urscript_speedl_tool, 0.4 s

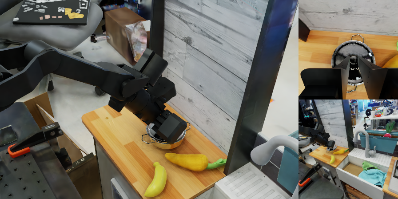R 38 581 637, 45 81 37, 63 0 -77, 13. Camera 637, 0 62 79, 100 0 0

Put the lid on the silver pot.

speedl(in_tool([-0.003, -0.001, 0.005, 0.01, -0.01, 0.01]), a=5)
rq_move(237)
